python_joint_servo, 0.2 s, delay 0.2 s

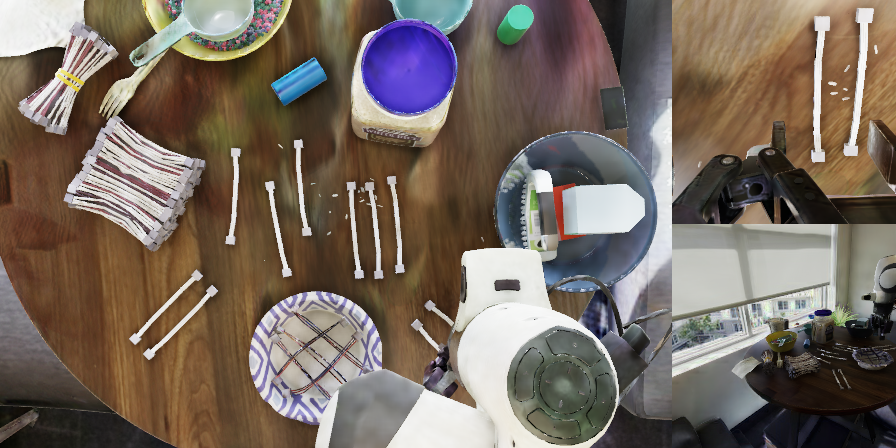R joints -18 5 -1 -116 0 120 -65, 534 -183 60, -1 1 -100, -73 68 2, 54. Camera 614 -64 852, 5 3 -100, 0 -100 -3
arm.servo_j([-0.317, 0.082, -0.017, -2.018, 0.006, 2.089, -1.137])
arm.gripper.move(0.054)

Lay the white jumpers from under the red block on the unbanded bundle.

arm.servo_j([-0.318, 0.046, -0.018, -2.144, -0.009, 2.194, -1.149])
